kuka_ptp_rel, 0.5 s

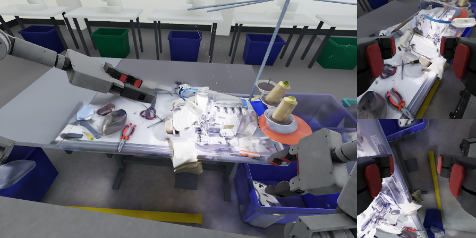R joints 139 -107 88 104 -5 -137 -72, 518 -337 109, 25 18 -95, -96 20 -21, 106. L joints -138 -58 115 -104 -67 79 10, 713 233 347, 49 -62 -61, -80 -60 -3, 106. Torso joints 578. Base. Head 8 45. Camera 134 7 774, 70 9 -71, 14 -99 1

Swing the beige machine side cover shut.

SET_base({forward 25.3, left -1.7, turn_left -0.05})
